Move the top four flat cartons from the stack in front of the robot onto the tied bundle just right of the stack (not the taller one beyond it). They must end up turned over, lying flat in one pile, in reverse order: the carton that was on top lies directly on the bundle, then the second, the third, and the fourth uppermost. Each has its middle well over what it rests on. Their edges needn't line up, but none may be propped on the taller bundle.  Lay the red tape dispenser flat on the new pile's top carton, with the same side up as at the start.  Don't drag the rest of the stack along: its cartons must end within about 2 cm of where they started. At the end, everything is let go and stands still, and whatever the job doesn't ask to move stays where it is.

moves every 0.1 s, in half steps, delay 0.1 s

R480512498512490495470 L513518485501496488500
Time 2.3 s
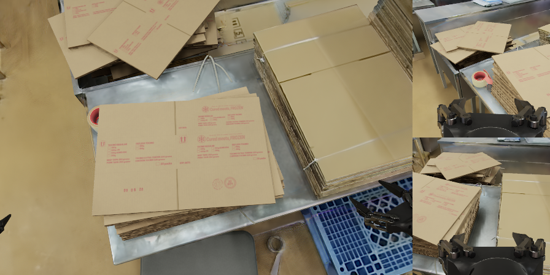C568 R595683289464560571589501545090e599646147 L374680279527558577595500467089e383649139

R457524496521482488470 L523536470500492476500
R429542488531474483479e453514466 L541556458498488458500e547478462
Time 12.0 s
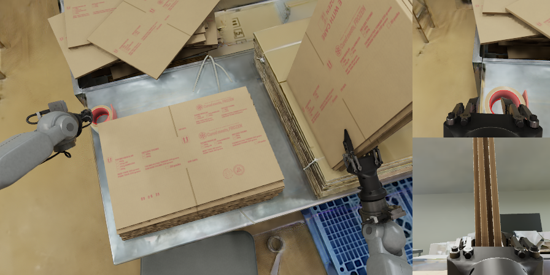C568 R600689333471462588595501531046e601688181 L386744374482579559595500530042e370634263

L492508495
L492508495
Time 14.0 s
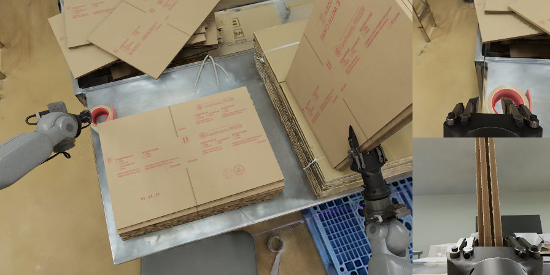C568 R601684334472462588595504531036e599689180 L385747373482581556595500531042e372635265

R572502524489502535490e494516519 L496560524492500497500
R589508528486502543490e494516523 L496572520
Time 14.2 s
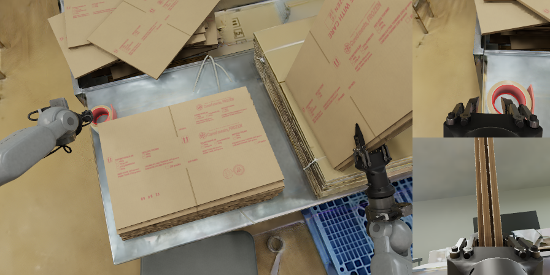C568 R608684336477462590594517531036e599690182 L386752376484583553595500530042e375638268

R595518530486502545490 L489588513e547544536
R589526528486500545490 L492584523e558546541
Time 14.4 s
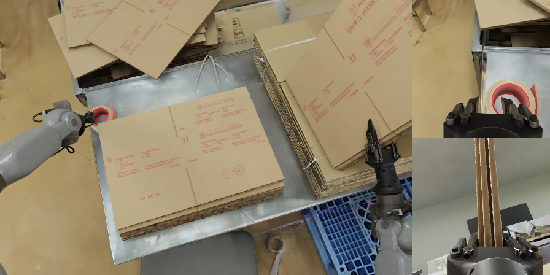C568 R618686339485464592589536528036e599692184 L385762377484584553595499530042e380643271

R581534529484500546490 L488554525
R573538528486500543490 L486532519
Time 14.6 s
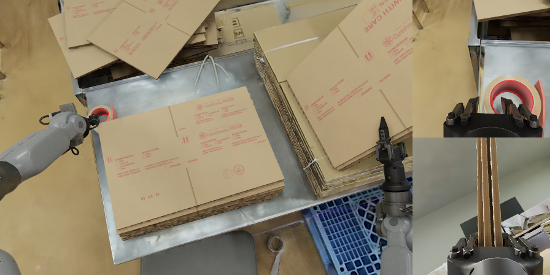C568 R628690342492468594581553525036e599692187 L384768379484583553595500530042e384647274

R560540523486500543490 L493512513
R550540520488500543490 L500504504
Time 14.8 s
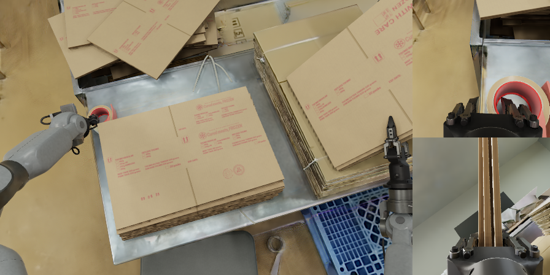C568 R635696344497473596571568521036e600693189 L383770380483583553595501530042e386648275

R519532510490500543490e480520506 L504500502500500500460e513486513
R494524505490500545490 L506498503500500500460e515484515
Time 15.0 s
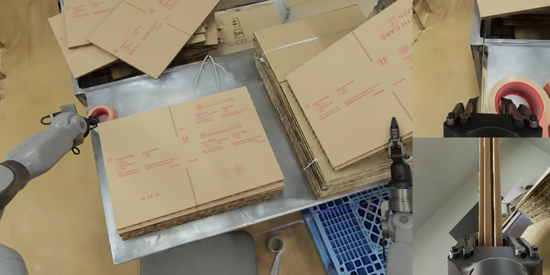C568 R638702345502480598558580515036e598694189 L383771380483584552595500531029e387648276

R453506492494500541490 L503494508500502502471
R424490485497502532490 L502496504502500500480
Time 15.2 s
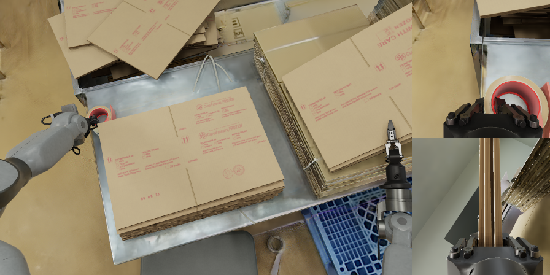C568 R635707344506486599545589510036e594697186 L383770380483583552595501530021e388647277

R410494480497502532490 L500498502502500500480
R410504480497502532490 L502498502500500500480
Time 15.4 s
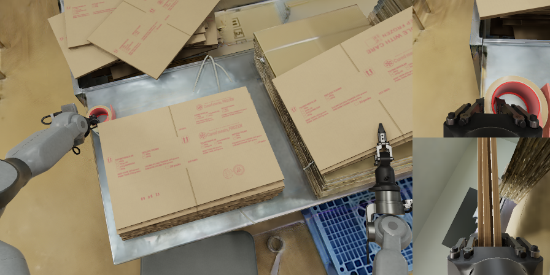C568 R626710342509491599534594505036e589698182 L383770381483583553595500530020e388647277

R435530486495502539490 Le515484513
R457552492492502545490 Le515484515
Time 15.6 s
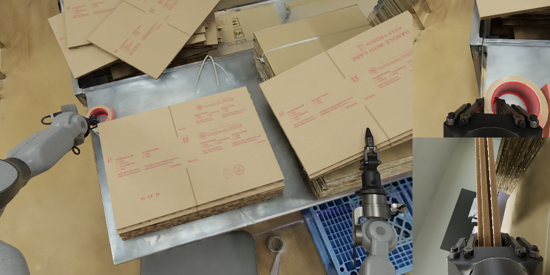C568 R619715340510497599520598501036e584700178 L383770380483583552595500531020e388646277

R480542498493502535490
R488516503498500524490
